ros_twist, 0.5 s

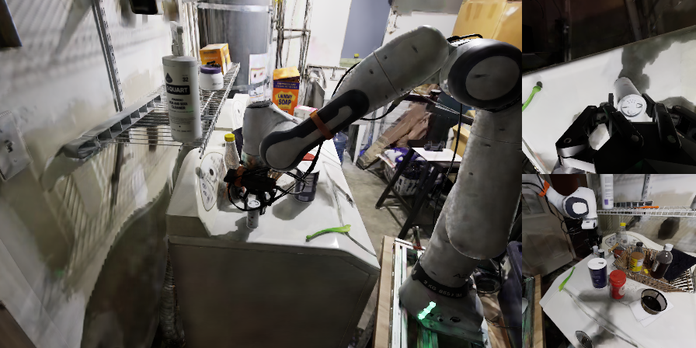R 547 45 70, 0 0 -100, 99 12 0, 47. Camera 267 662 621, 33 -78 -53, -90 -42 6

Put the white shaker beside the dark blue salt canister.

twist: {linear: {x: 0.001, y: 0.000, z: 0.092}, angular: {x: 0.00, y: 0.00, z: 0.00}}
gripper: {position: 0.002}
